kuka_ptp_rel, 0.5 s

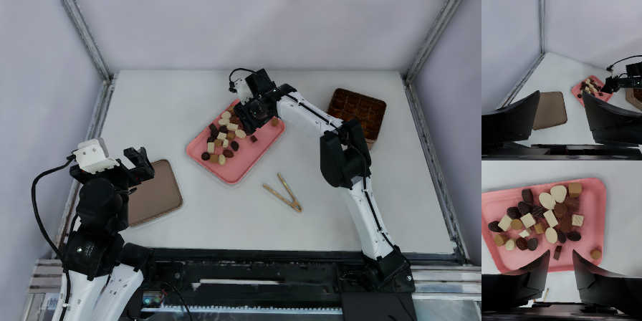R joints 33 140 122 -39 -7 -10, 477 21 65, 39 40 -83, 72 -70 0, 44. L joints -15 17 36 -24 -27 -13, 213 324 296, 97 22 -7, 23 -95 21, 90. Camera -178 35 946, 51 2 -86, 2 -100 -1

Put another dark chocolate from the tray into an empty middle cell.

R: PTP_REL {A1 -0.03, A2 0.99, A3 -4.13, A4 5.08, A5 -0.25, A6 0.14}
R: GRIP(38.2)
